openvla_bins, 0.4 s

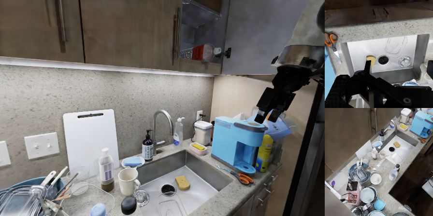R 325 45 414, -22 91 35, -86 -2 -51, 88. Camera 540, 3 -98 -21

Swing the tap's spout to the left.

106 139 156 140 127 131 254
